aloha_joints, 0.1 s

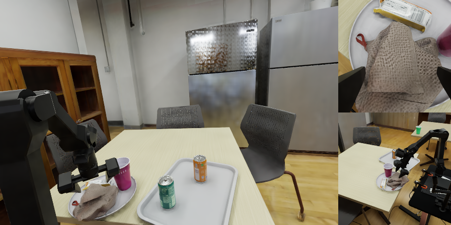R joints 31 96 52 -20 -6 -13, 305 208 102, 31 31 -90, 72 -70 0, 86. Camera -96 -251 479, 92 32 -24, 30 -95 -10
[0.548, 1.680, 0.910, -0.355, -0.109, -0.228, 1.00]

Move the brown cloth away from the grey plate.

[0.538, 1.772, 0.827, -0.181, -0.119, -0.233, 1.00]
